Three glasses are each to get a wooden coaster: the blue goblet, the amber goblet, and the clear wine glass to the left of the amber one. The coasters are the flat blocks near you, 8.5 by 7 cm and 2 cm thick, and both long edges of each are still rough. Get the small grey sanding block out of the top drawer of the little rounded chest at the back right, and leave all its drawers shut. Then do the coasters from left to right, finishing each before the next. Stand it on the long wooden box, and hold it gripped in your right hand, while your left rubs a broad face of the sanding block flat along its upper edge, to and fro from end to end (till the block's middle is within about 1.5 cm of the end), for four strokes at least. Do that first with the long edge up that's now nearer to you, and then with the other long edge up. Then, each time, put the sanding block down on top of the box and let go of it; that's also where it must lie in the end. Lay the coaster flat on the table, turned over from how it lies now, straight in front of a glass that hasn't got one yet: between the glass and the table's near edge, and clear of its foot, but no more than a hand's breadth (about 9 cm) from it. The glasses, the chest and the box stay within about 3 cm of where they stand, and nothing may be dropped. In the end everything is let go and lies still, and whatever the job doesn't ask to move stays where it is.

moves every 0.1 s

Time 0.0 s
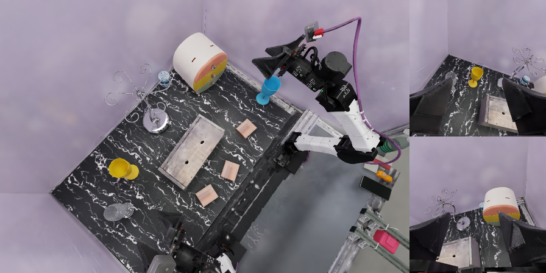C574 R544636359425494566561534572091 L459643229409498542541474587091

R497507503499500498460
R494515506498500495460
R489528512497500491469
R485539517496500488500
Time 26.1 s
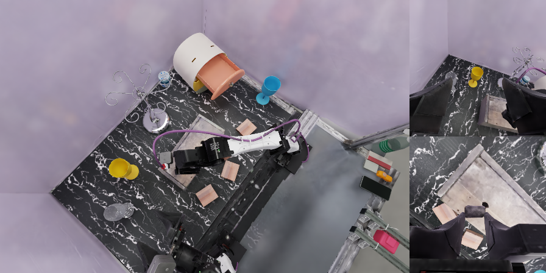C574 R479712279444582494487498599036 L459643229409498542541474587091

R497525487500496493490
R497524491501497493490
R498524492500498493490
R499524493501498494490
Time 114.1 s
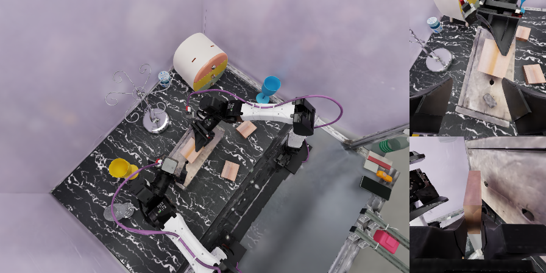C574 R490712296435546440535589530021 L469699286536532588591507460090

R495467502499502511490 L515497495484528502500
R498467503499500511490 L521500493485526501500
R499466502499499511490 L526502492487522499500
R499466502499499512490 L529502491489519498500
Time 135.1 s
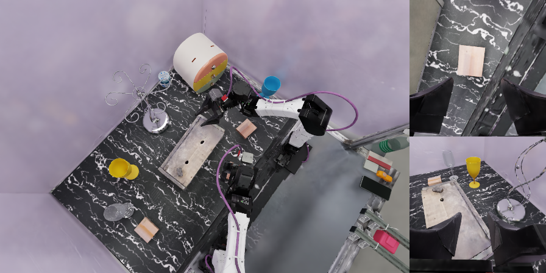C574 R492702326411500455455500589049 L535733275514577562598500478088

L497536510501509500500
L498531509501508500500
L498526508502507500500
L499524506501506500500
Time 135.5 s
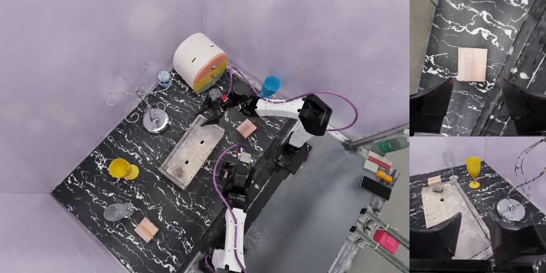C574 R492702326411500455455500589049 L534739277517577562596500473088

L499523504501505500500
L498523504500505500500
L497524503500504501500
L497524502499504501500
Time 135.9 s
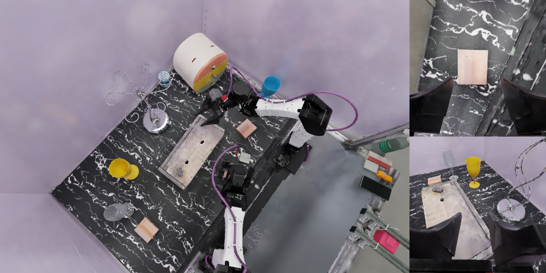C574 R492702326411500455455500589049 L534742278519576562596500471088

L498522502499504501500
L498518501499503500500
L498516500
L498515499
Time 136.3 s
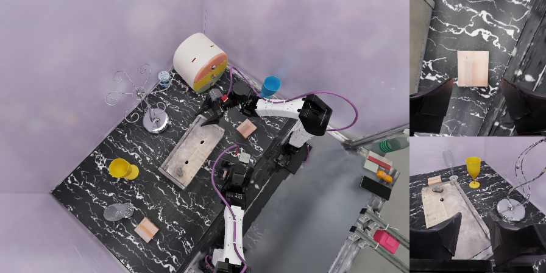C574 R492702326411500455455500589049 L534744278520576562595500470088

L498515499
L498515499
L498514499
L500509499
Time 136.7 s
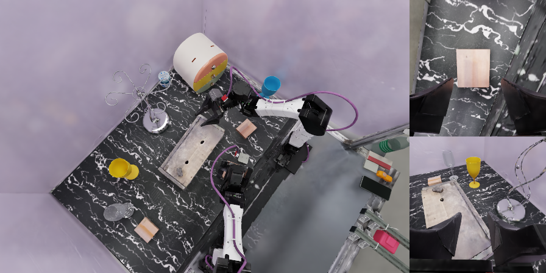C574 R492702326411500455455500589049 L533747278520577561595500469088

L501502500
L501499501
hold
hold
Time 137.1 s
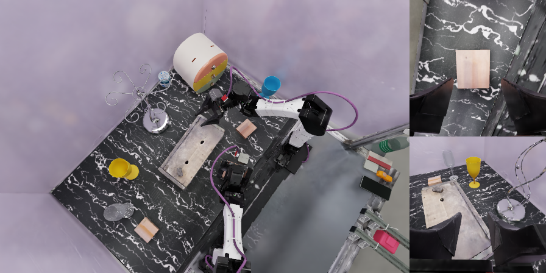C574 R492702326411500455455500589049 L533747278521576561595500468088

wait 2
L498504498
L496508498
L494514497
L493517499
